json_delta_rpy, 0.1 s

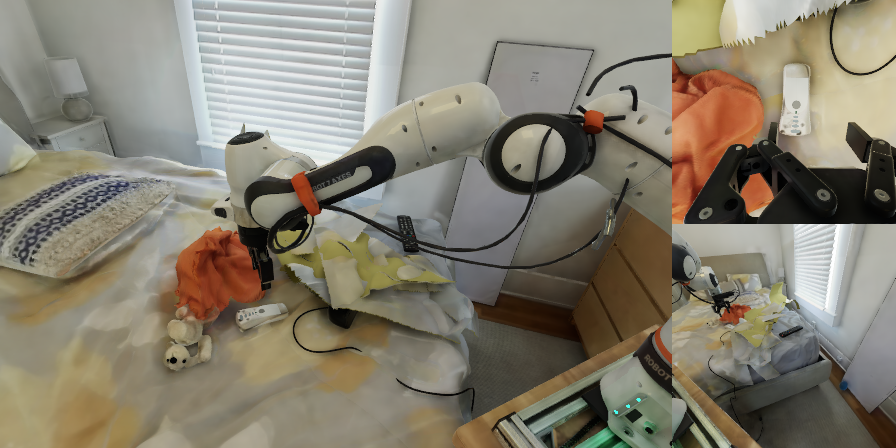R 568 536 133, 0 -1 -100, -100 -3 0, 74. Camera -68 646 712, 75 -35 -56, -40 -91 4

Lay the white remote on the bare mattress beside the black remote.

{"arm": {"position": {"x": 0.6, "y": 1.1, "z": -13.0}, "rotation": {"roll": 1.1, "pitch": 0.0, "yaw": 0.0}}}
